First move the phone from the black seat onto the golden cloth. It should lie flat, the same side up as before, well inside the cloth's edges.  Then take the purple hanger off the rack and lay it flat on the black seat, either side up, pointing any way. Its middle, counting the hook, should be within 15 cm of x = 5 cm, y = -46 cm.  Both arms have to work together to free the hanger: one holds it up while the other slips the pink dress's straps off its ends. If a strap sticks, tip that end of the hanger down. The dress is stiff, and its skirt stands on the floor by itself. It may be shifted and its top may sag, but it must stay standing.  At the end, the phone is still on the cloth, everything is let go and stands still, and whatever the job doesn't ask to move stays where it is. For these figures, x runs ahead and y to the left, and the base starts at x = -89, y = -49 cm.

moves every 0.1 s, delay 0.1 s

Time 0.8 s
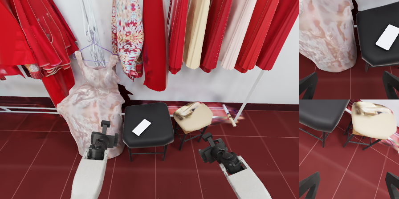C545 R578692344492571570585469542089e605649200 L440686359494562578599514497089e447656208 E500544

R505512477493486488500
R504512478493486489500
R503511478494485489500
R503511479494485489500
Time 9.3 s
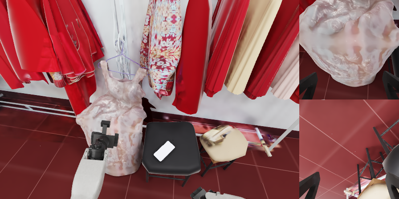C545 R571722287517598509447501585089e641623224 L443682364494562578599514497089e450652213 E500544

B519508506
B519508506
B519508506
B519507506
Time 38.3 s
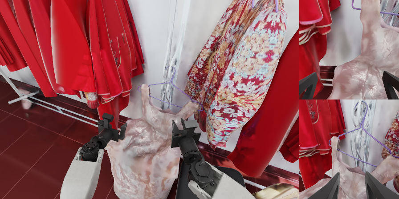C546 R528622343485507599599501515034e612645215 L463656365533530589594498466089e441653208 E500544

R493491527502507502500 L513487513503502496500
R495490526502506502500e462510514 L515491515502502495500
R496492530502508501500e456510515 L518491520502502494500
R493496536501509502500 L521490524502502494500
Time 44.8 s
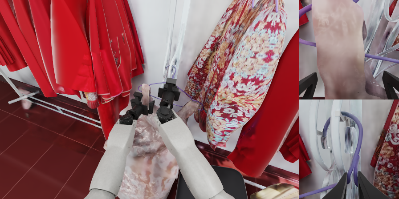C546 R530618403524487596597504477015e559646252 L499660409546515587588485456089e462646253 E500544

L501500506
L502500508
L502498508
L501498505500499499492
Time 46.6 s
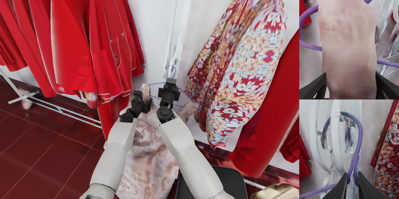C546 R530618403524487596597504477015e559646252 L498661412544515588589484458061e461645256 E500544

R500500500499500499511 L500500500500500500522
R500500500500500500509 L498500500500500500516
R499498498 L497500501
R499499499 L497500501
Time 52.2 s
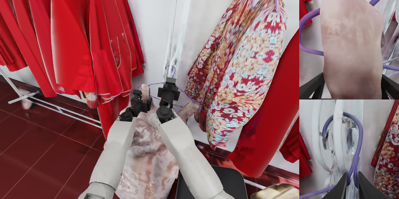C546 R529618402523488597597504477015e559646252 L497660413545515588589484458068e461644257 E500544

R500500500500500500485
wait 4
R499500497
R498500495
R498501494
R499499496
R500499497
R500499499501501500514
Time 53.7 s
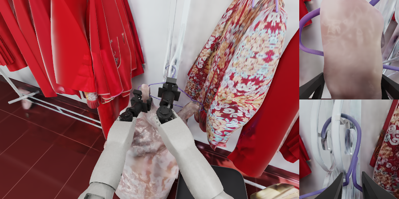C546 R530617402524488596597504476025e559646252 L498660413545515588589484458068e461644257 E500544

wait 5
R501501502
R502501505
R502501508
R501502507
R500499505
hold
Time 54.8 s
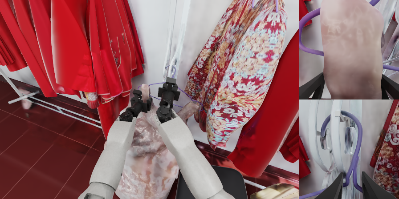C546 R530618403524487596597504476025e559646253 L497660413545515588589484458068e461644257 E500544

hold
hold
R500500501500499500474
R500501501500499500474
R501502501499500500485
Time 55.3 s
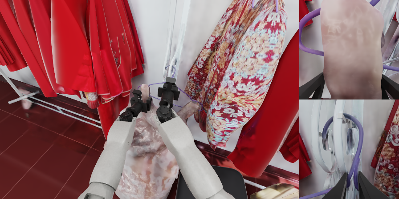C546 R529618403523487596597504477015e558645253 L497660413544515588589484458068e461644257 E500544

R500501501499500500485
R501501501499500500486
hold
R501501501
R500501499
R500501497
R500501497
R500501498
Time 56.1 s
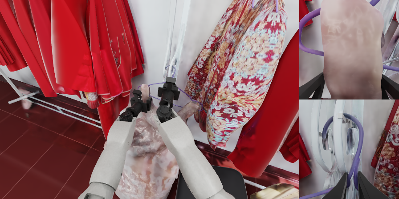C546 R529618403523488596597504477015e558645253 L497660413544515588589484458068e461644257 E500544

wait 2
R499499498
R499499498
hold
R500499499500500498490 L497497500500498499490
R500499499499500496490 L494495500500495499490
R499498500499500495490 L490494501500493499490
R501499500499500495490 L488494502500492498490
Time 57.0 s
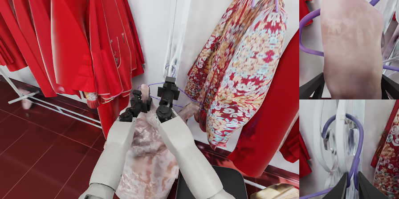C546 R528617403523488597597502477015e559645253 L497660412543516589590484459068e461645256 E500544

R502500500499501496490 L485495504500493498490
R502502500499501497490 L481497506499493498490
R503502500 L477497508499493498490
R503502500 L475497509500492498490e492499503
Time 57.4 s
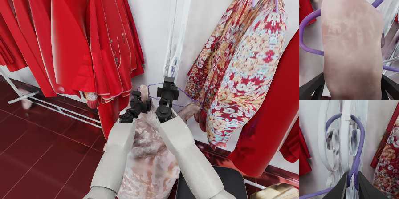C546 R528617403522488597597499478015e559645253 L496660411541516590590481462068e462645254 E500544

R503502500 L471496510500491498490e491499503
R503501500 L466496511500490499490
R502500500 L463496512500490500490
R502500500 L459496513500489500490
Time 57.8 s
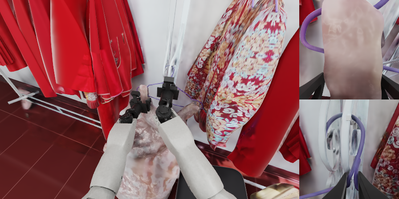C546 R528617403522488597597498478015e560645253 L496660411540515590590477463068e462645254 E500544

R503500500 L456495514501488500490
R503500500 L453494515501487500490
R503499500 L452493515501487500490
R503499500 L451493516501487500490
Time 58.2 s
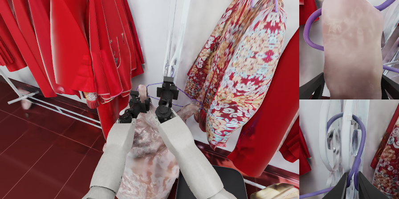C546 R527617403522488597597498478015e560645253 L494660412540515591590475465068e462645254 E500544

R503499500 L450492516501487500490
R504499500 L450492516501487501490
R503499500 L449492515501486501490
R504499500 L448493515501486501490
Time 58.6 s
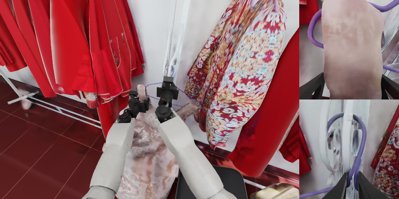C546 R527617403522488597598498478015e560645253 L493660412539514591590474465068e462645254 E500544

R504499499 L446493516501486500490e486497506
R504499499 L444492516501485500490e485497506
R504500500 L443492516501485501490
R504500500 L441492517500485501490
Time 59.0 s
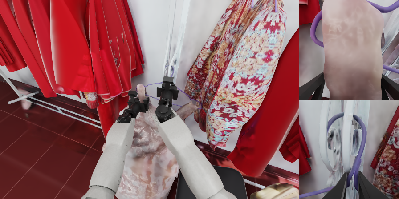C546 R527617403521488597598498478015e560645253 L493661413539514591590472466068e461645255 E500544

R504500500 L439492517500485501490
R504499499 L438492517501484501490
R504499499 L437492517501484501490
R504500499 L435492518501483501490
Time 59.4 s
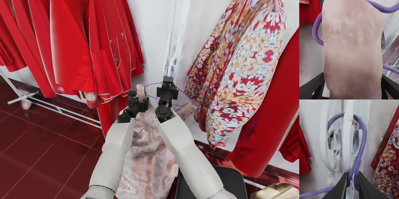C546 R527617403521488597598498478015e560645253 L492661413538514591590471467068e461645255 E500544

R505500499 L433492518501483501490
R505500499 L432492518500483501490
R505500499 L433492518500483501490
R505500499 L434492517500483501490
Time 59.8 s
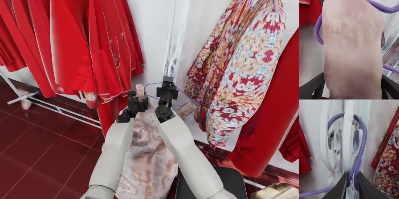C546 R527617403521488597598498479015e560645253 L492661413538514591590471467068e461645255 E500544

R505500499 L434492517501483501490
R505500499 L434492517501483501490
R505500499 L435492517501483501490
R505500499 L435492517501483501490
R505500499 L435492517501483501490
R505499499 L436492516500483501490
R505500499 L436492516500483502490
R505500499 L436492516501483502490
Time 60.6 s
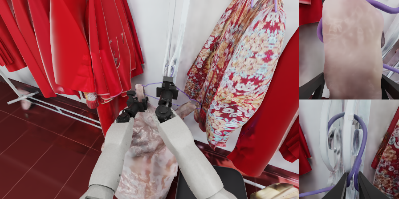C546 R527617403521488597598498479016e560645253 L491661413538514592590470467068e461645255 E500544

R505500499 L437493516501483502490
R505500499 L437492516501483502490
R505500499 L438492516501484502490
R505500499 L438492516501484502490
R505500499 L438492516501484502490
R505500499 L439492516501484502490
R505499499 L439492516501484502490
R505500499 L439492516501484502490
R505500499 L440492515501484503490
R505499499 L440492515501484503490
R505500499 L440492516501484503490
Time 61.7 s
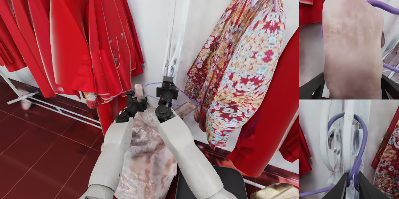C546 R527617403521488597598498479016e560645253 L490661414537513592590469468068e461645255 E500544

R505500499 L440493515501484502490
R505499499 L440492515501484502490
R505500499 L441492515501484503490
R505500499 L441492515501484503490
R505500499 L441492515500484503490
R505499499 L442492515500485503490
R505499499 L442494515500485503490
R505499499 L443494514500485503490
R505500499 L443493514501485503490
R505500499 L443493514501485503490
R505500499 L442494515501484503490
R505500499 L441493515501484502490
R505499499 L440493515501483502490
R505499499 L439492515501483502490
R505499499 L439492515501482502490
R505499499 L438492515501482502490
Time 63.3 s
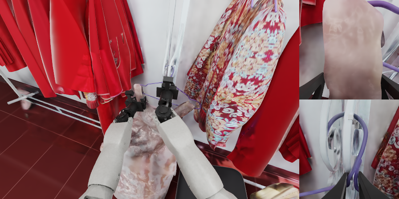C546 R527617403521489597598498479016e560645253 L488661414536514592590469469068e461645255 E500544

R505499499 L437493515501481502490
R505499499 L436493516500481502490
R505500499 L436493516500481502490
R505499499 L435493516500481503490
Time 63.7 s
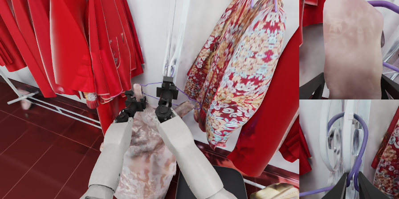C546 R527617403521489597598498479016e560645254 L488661414535513593590468470068e461645255 E500544

R505499499 L436493515501482503490
R505499499 L436493515501482503490
R505499499 L437493515500482503490
R505499499 L438493515500483503490
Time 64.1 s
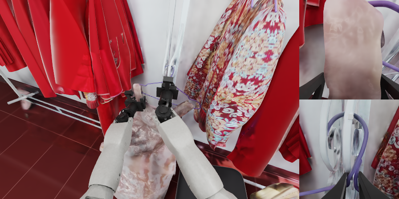C546 R527617403521489597598498479016e560645254 L487661414534513593590468471068e462645255 E500544

R505499498 L438493514500483502490
R505499498 L438493514500483502490
R505499499 L439493514500483503490
R505499499 L440493514500483503490
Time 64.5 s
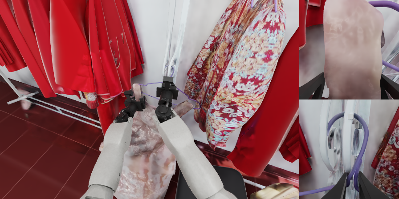C546 R527617403521489597598498479016e560645254 L487661415533513593591468472068e462645255 E500544

R505499498 L440493514500483503490
R505499498 L441494514500484502490
R505499499 L441494514500484502490
R505499499 L442493513500484502490
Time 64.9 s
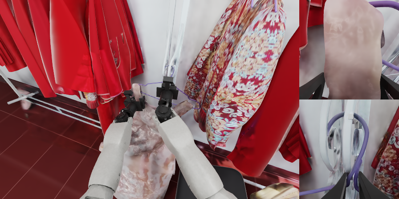C546 R527617403521489597598498479016e560645254 L486661415533513594591468473068e462645255 E500544

R505499499 L442493513501484503490
R505499498 L443493513500484503490
R505499498 L443493513500484502490
R505499498 L443493513500485502490
R505499499 L443494513500485503490
R505499499 L444494513500485503490
R505499498 L445494513500485503490
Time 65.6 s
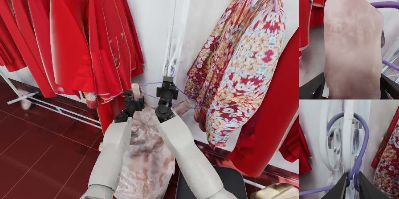C546 R527617403521489597598498479016e560645254 L485661415532513594591468474068e462645255 E500544

R505499498 L445493513501485503490
R505499499 L445493512501485503490
R505499498 L446493512501485503490
R505499498 L446493512500486503490
R505499498 L447493512500486502490
R505499498 L447494512500486503490
R505499498 L447494512500486503490
R505499498 L447494512500486503490
R505499498 L448494512500486503490
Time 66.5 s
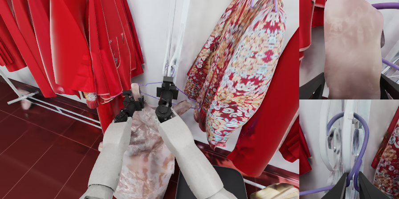C546 R527617403521489597598498479016e560645254 L484661415531514594591468475068e461645256 E500544

R505499498 L448494512501486503490
R505499499 L448494512501486503490
R504499498 L449493511501486502490
R504499498 L449493511500486502490
R504499498 L449493511500486503490
R504499498 L450494511500487503490
R504499498 L450495511500487503490
R504499498 L450495511500487502490
R504499498 L450495511500487502490
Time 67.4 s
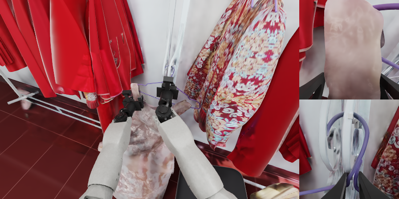C546 R527617403521489597598498479016e560645254 L483661416530514594592468475068e461645256 E500544

R504499498 L451494511500487502490
R504499498 L451494511500487503490
R505499498 L452494511501487503490
R504499498 L452494511501487502490
R504499498 L451494511501487502490
R504499498 L451495511500486502490
R504499498 L451495511500486502490
R504499498 L450496511500486502490
R504499498 L450497511500486502490
R504499498 L449498511500486502490
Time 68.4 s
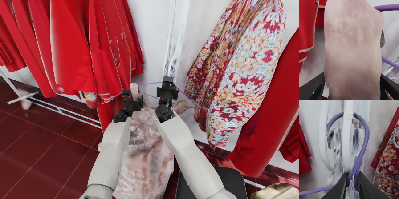C546 R527617403521489597598498479016e560645254 L483661416530513595592468476068e461645256 E500544

R504499498 L449498511500485501490
R504499498 L449499511500485501490
R504499498 L448500511500485501490
R504499498 L448501511499485502490
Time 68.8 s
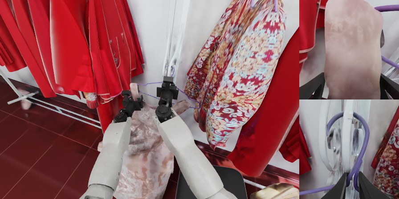C546 R527617403521489597598498479016e560645254 L483661416529512595592468476068e462645256 E500544

R504499498 L448500510499486502490e487498505
R504499498 L448500510498486502490e487498504
R504499498 L448500510498486503490
R504499498 L448500510499486503490
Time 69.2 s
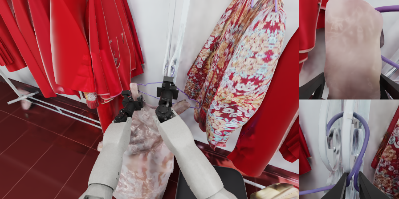C546 R527617403521489597598497478016e560645254 L482661416528512595591467477068e461644256 E500544

R504499498 L448500509499486503490
R504499498 L449500509499486503490
R504499498 L449500509499486503490
R504499498 L449500509499486503490
R504499498 L448500509499486503490
R505499498500501499490 L447500509498486502490
R505499498 L445500508498485502490
R505499498500501498490 L444501508498485502490
R506499497500502497490 L443501508499484502490
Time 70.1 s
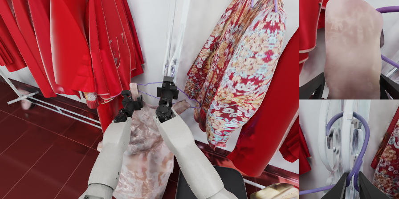C546 R527617403521489597598497479017e560645254 L482661416528512595592467477067e461644256 E500544

R506499497499502497490 L442501508499484502490
R506499498 L442501508499484502490
R505500498 L443501508499484502490
R505500498 L444501508499485502490
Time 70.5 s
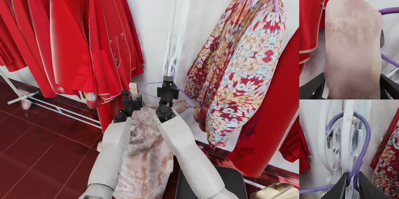C546 R528617403521489597597494478017e561645254 L479661417525512596592466480068e461644256 E500544

L458500506499489502490
L481498503499496501490
R498499500 L494499502
R497499500 L496500501
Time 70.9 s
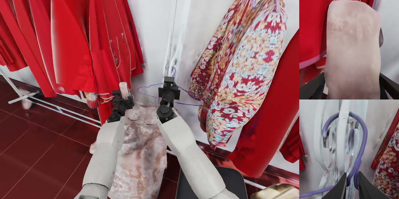C546 R530617403523489597597493476016e561645253 L466661418514513598594468491067e458644256 E500544

R497499500 L496499501
R498499500 L496499501
R498500500 L497500501
R498499500 L497500501
